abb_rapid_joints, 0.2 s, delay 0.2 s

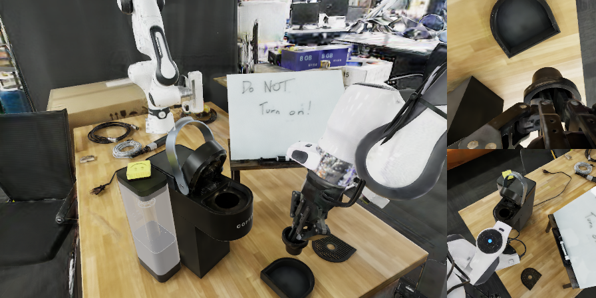R joints -101 22 84 -161 -19 169 -52, 411 -8 203, 19 25 -95, -78 62 1, 11. Camera 217 403 669, 61 -63 -48, -73 -68 -4
MoveAbsJ [-100.7,21.6,83.6,-161.1,-19.4,168.8,-52.2], vmax, fine, tool0;
g_MoveTo 11.3;

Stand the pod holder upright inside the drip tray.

MoveAbsJ [-74.9,28.1,53.0,-154.6,-26.3,171.4,-63.0], vmax, fine, tool0;
g_MoveTo 51.3;
